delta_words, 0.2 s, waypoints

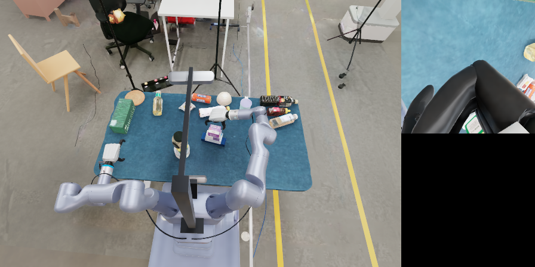R 88 1085 668, -9 94 -33, -96 0 28, 94, tips -25 76 135, -35 157 140, -32 79 89, -45 82 71, -59 81 57. L -451 1100 513, 28 85 45, 5 -48 88, 93, tips -1 75 138, 13 156 144, 18 81 91, 33 83 75, 50 82 65. Camera 1274, 0 87 50, 100 0 0

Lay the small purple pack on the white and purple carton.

R right 26 up 9 near 15 tipaway 2 cw 5 tipleft 2 open 6t500501500i500500500 L right 0 open 4t500500500i500500500
